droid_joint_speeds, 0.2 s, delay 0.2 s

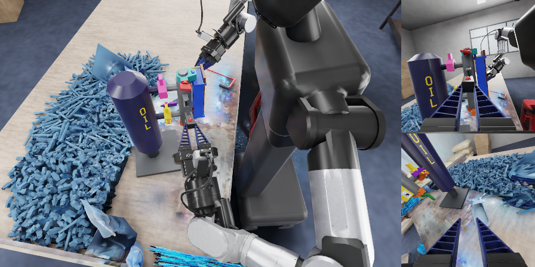R joints -4 -115 70 -131 -69 -46 -78, 262 -288 201, 73 54 -42, 42 -84 -34, 34. L joints -9 73 -31 -109 5 -60 45, 289 105 356, 13 -95 30, -98 -17 -13, 24. Camera 278 469 887, -3 -53 -85, -100 5 0

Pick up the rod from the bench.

[0.06, -0.03, 0.04, 0.10, -0.06, 0.26, 0.33, 0.68, -0.13, -0.14, -0.13, -0.05, 0.00, 0.17, -0.18, 1.00]
